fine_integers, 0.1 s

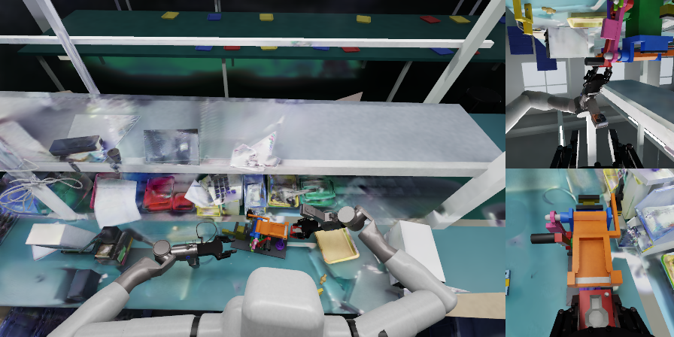R 405 -132 210, 13 69 -72, 98 -19 0, 40. L 304 136 272, 22 -96 -20, 97 22 0, 37. Camera -52 57 1192, 63 0 -77, 2 -100 1
40528,-13228,21008,-19532,-16142,-7960,3999,30379,13621,27152,11679,14686,-9563,3704

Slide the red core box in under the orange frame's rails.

40554,-12789,21087,-19503,-16164,-7981,0,30380,13621,27149,11674,14687,-9563,3808
